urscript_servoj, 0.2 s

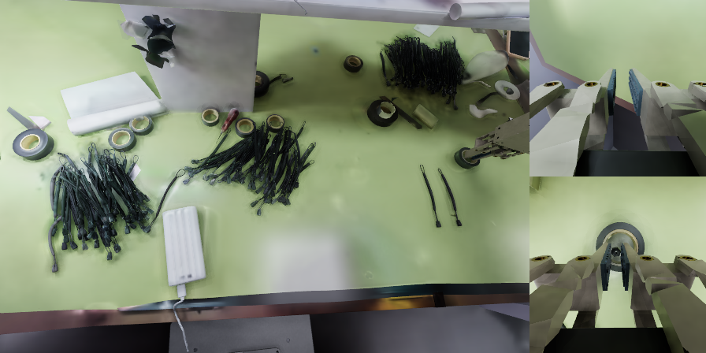R joints 54 57 79 67 5 28 -16, 614 -615 38, 19 -7 -98, -38 -93 0, 10. L joints -77 78 63 -99 -127 79 -54, 505 501 132, -23 52 -82, 3 -84 -54, 14. Base. Head -8 65. Camera 344 -4 566, 40 -11 -91, -7 -99 8
servoj([0.9498, 0.9924, 1.3843, 1.1767, 0.0805, 0.4850, -0.2830]) # right
rq_move(221) # right
servoj([-1.3476, 1.3684, 1.0932, -1.7352, -2.2102, 1.3746, -0.9359]) # left
rq_move(208) # left
set_base([0.000, 0.000, 0.0000])
set_head([-0.1383, 1.1320])

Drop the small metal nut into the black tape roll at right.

rq_move(232) # right
rq_move(212) # left
set_base([0.000, 0.000, -0.0005])
set_head([-0.1379, 1.1331])
